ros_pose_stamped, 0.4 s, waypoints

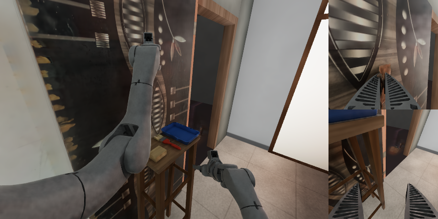R 533 -225 -378, 77 2 -64, 0 -100 -2, 119. L 711 124 266, 99 16 0, 16 -99 0, 10. Base. Camera -112 24 266, 93 0 -37, 0 -100 0
right_pose: {position: {x: 0.5335, y: -0.2254, z: -0.3777}, orientation: {x: -0.906, y: 0.004, z: -0.424, w: 0.011}}
right_gripper: {position: 0.1191}
left_pose: {position: {x: 0.7106, y: 0.1241, z: 0.2658}, orientation: {x: -0.705, y: -0.055, z: -0.705, w: 0.057}}
left_gripper: {position: 0.0098}
base: {forward: 0.0000, left: 0.0000, turn_left: 0.000}

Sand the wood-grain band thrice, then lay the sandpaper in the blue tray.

right_pose: {position: {x: 0.5335, y: -0.2255, z: -0.3778}, orientation: {x: -0.906, y: 0.004, z: -0.424, w: 0.011}}
right_gripper: {position: 0.1192}
left_pose: {position: {x: 0.7206, y: 0.1361, z: 0.2738}, orientation: {x: -0.705, y: -0.055, z: -0.705, w: 0.057}}
left_gripper: {position: 0.0000}
base: {forward: -0.0005, left: 0.0007, turn_left: -0.001}
